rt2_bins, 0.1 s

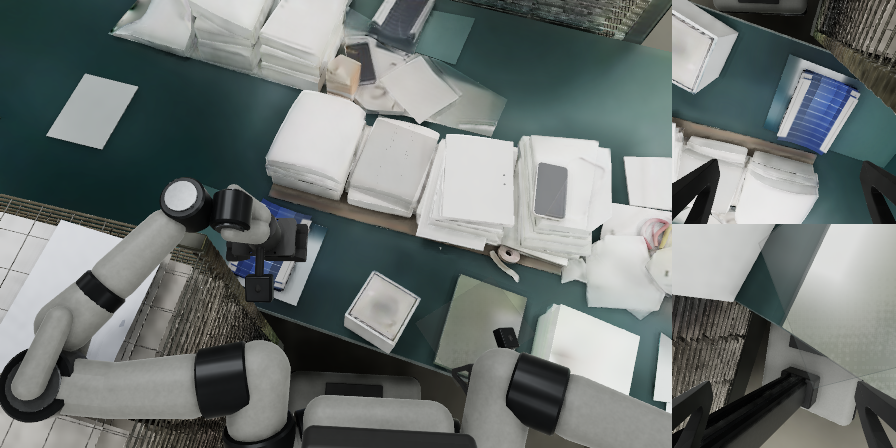R 146 -233 119, 28 52 -81, 16 -86 -49, 89. L 304 184 389, 1 -4 -100, -3 100 -4, 89. Camera 25 52 1212, 38 2 -92, 5 -100 0

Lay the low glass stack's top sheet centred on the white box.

0 129 127 125 132 137 110 2 128 128 128 128 128 128 3
